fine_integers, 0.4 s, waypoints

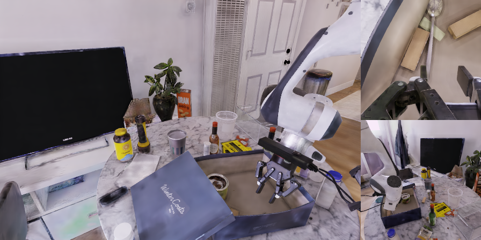R 393 109 84, 9 49 -86, 98 -19 0, 44. Camera 265 607 583, 65 -62 -44, -70 -72 -2
39262,10928,8377,-21178,-17540,-5705,4412

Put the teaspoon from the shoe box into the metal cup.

39432,11979,1004,-21326,-17461,-5758,4388
